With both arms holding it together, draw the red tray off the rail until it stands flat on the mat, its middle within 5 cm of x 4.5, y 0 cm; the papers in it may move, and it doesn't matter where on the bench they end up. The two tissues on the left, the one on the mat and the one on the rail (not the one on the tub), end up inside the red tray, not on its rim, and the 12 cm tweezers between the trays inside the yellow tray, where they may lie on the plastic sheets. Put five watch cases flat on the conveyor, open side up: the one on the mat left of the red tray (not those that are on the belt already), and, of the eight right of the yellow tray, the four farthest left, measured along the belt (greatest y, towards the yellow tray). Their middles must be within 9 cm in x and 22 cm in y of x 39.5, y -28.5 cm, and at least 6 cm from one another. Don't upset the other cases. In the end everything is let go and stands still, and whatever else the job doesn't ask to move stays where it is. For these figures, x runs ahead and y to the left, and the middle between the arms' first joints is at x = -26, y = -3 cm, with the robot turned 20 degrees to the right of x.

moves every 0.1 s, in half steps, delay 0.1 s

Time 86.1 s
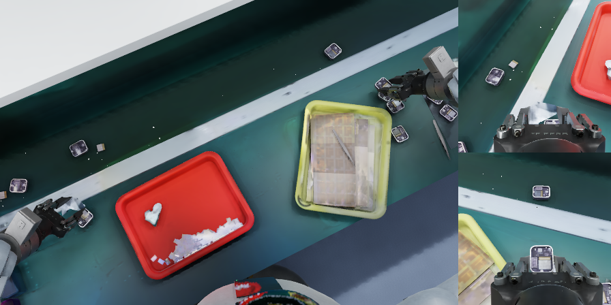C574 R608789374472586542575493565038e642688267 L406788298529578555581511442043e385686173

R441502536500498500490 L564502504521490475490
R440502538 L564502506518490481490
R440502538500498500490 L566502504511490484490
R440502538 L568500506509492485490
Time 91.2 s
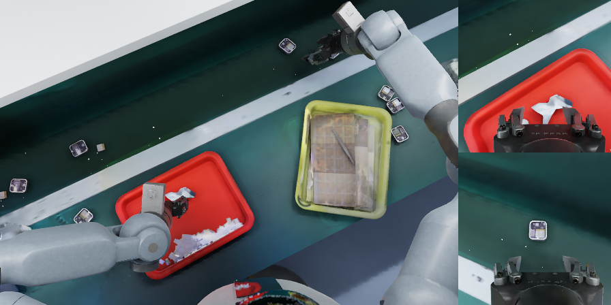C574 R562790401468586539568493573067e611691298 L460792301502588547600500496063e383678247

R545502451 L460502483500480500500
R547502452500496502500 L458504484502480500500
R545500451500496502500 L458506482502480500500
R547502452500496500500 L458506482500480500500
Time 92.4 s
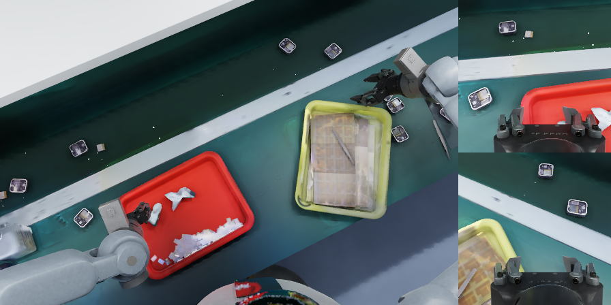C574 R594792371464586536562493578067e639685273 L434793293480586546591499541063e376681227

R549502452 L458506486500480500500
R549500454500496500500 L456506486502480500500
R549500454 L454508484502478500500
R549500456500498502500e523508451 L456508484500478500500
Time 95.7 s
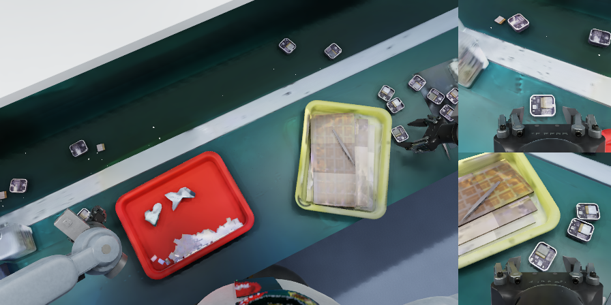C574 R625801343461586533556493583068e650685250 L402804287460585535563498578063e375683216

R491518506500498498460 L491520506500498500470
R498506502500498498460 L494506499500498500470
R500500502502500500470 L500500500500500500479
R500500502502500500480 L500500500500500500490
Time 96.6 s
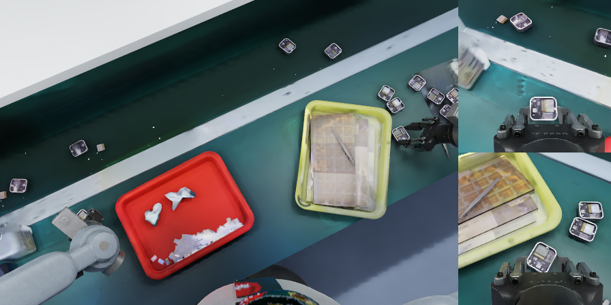C574 R625801343462587532555493583047e650685251 L400804287459585533562500578044e375683215

R493422507 L505424507
R495452505 L505454507
R495482505 L505484505
hold
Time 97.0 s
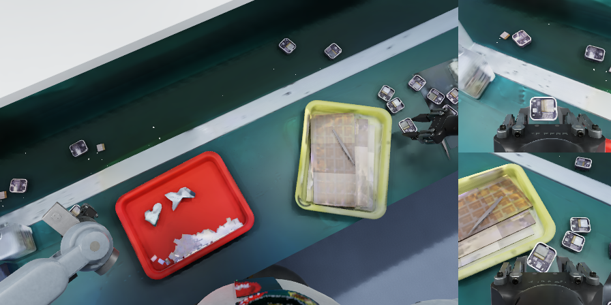C574 R624789344462586534555492583047e651683246 L401792288459584534562499578044e375683205

hold
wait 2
R475500516 L518500522500504500490
R448500529 L537500543500508500490
R437496531 L536498547500508500490
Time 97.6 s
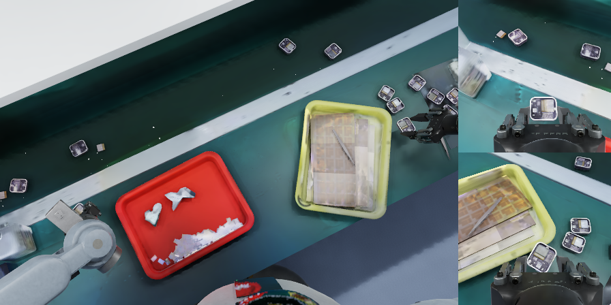C574 R623790344462586533556493583047e651683246 L403793289460585534563499577044e375683208

R440496530 L534500547500508500490
R439498536 L537500552502510500490
R432496537 L539500552502510500490
R435498535 L540502550500508502490
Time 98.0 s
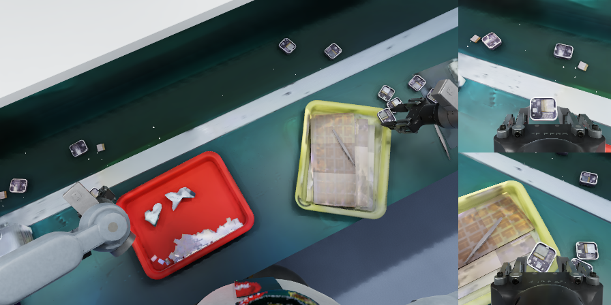C574 R611789351462586533556493583047e649683253 L411792299463585538569498573044e376680225

R435500535 L541500554500508502490
R433500533e483518536 L539500552500508500490
R435498533e481520535 L537500552500508500490
R433500535 L539502554500510500490
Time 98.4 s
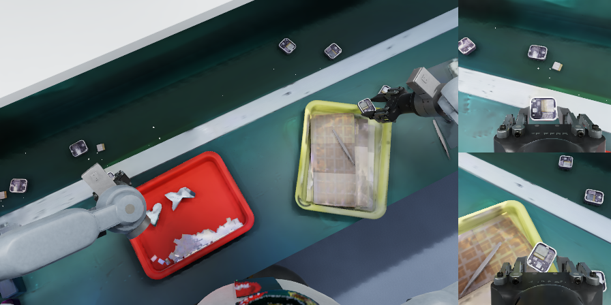C574 R596789359462586533555493583047e645685262 L421792311465585540574499568044e380679242

R435500535 L541502554502510500490e529486564
R437500535 L539502552502508500490e531486563
R439500536 L539498554502510502490
R439500534 L539498554500510500490
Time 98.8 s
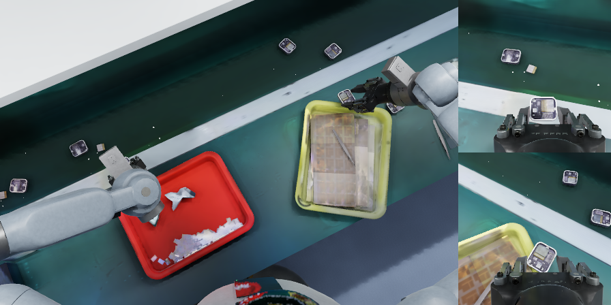C574 R583789366462586533555493583047e640688270 L430792321468585543578498562044e386677255

R439500536 L541500552500508500490
R437500535 L539500556500508500490
R437498535 L541502552500510500490
R439500536 L539502554502508500490
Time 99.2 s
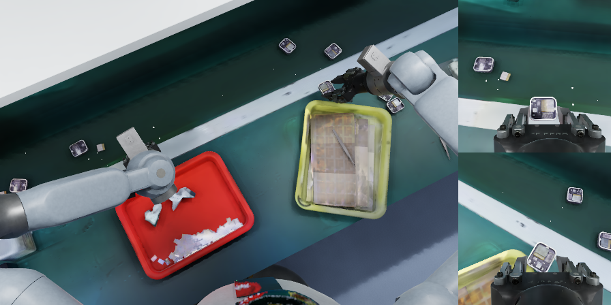C574 R570789372462586533555493583047e634690279 L439792332471585544583498556044e393677264

R438500538 L541502552500508500490
R439500536 L539500554500508500490
R441502536 L539502554502508500490
R439504536 L541508554500510500490e529526532
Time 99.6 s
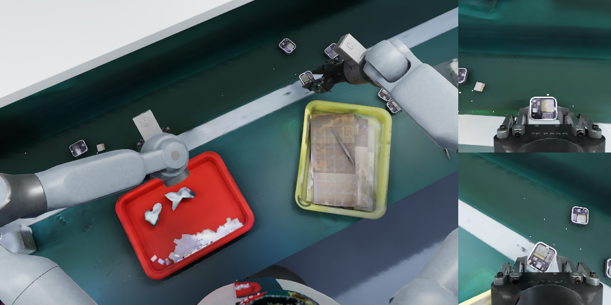C574 R557789379461586533555493583047e625691288 L448792343475585547586498550044e399678273

R439504536 L541510552500510500490e527530529
R443518534e446502541 L536522549
R447532533e442506538 L535534545
R456538531 L529538542
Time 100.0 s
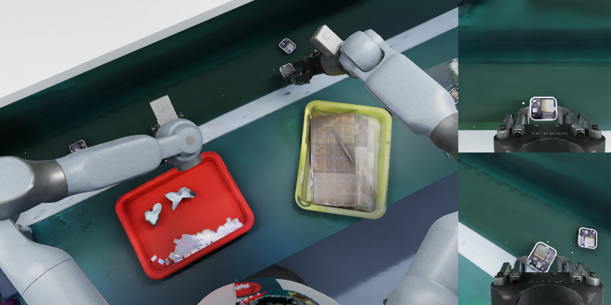C574 R544792386461586533555493583047e615694295 L457795353477585548589498545044e406683279

R472548521 L517550528
R488566512 L509562516
R499552506 L499548504
R500522502500502500514 L497518504500500502514
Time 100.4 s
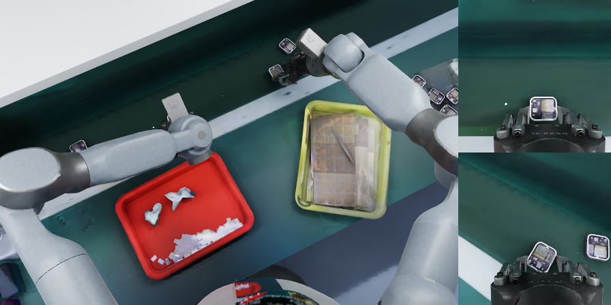C574 R539802389461586533555493583047e607698300 L461805358477585548589498546044e412688284

R501500504500502500514 L499502506500500500514
R498500502500500500512 L502500502500500500511
hold
hold
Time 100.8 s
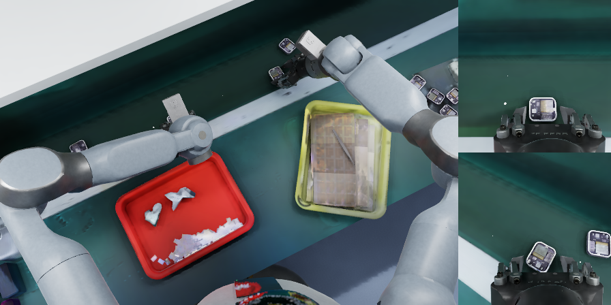C574 R539804389462586533556493583060e606699300 L461806358477585548589499546056e413689284

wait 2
R505470497 L500496500
R513442494498500498500 L500492498
R532434494499502496500e528446493 L503486496
R543446489499500496500e530448489 L501482496
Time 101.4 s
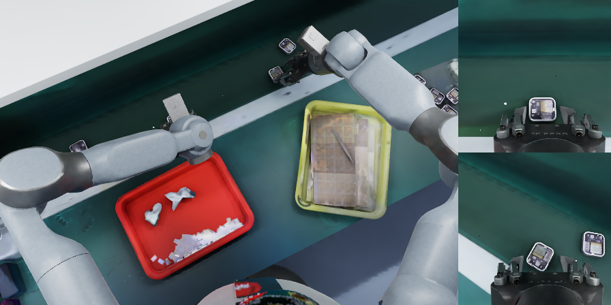C574 R541796389463587533556493583060e609695299 L461805358477585548589499546056e413689284

R536474490 L500488498
R543488489498502498500 L501484496
R558492482496500497500 L501478492
R575492487497502495500e530470483 L501472494
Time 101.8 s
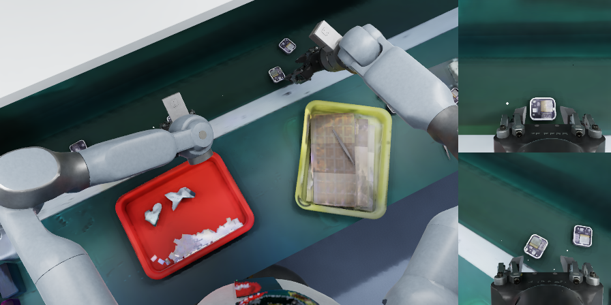C574 R549791386465588532556493583060e614689297 L461802357477585548589499546056e412687284

R569494488497502495500e525472484 L500470490
R570500484 L498470487
R572502487499502496500 L498470487
R574504487497502495500 L497470485e479498484
